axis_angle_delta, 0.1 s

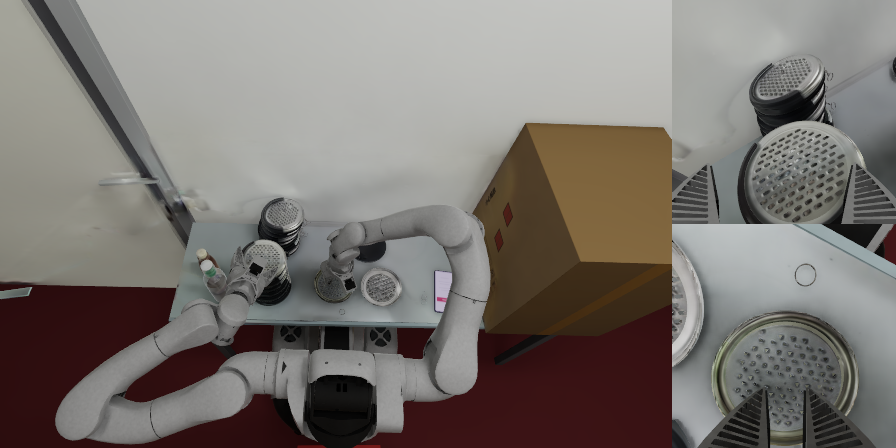R 394 21 41, 14 7 -99, -46 89 0, 31. L 368 264 221, 78 1 -62, -30 -87 -38, 119. Camera -152 25 1295, 53 0 -85, 4 -100 3

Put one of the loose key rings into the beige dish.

right position: 0.1 0.1 0.2; rotation: 0.62 -0.48 -0.63 0.2; gripper: 3.3
